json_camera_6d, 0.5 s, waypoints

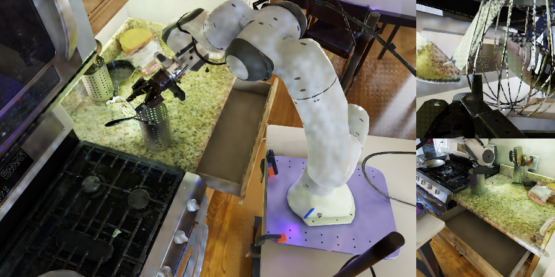R -270 -120 1137, -74 67 -9, 60 59 -53, 63. Camera 1079, 0 -60 -80
{"arm": {"position": [-0.270, -0.120, 1.137], "rotation": [0.304, 0.448, 0.841, 0.605, 0.591, -0.534], "gripper": 0.063}}

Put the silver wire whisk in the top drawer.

{"arm": {"position": [-0.278, -0.117, 1.149], "rotation": [0.326, 0.427, 0.844, 0.594, 0.601, -0.534], "gripper": 0.062}}
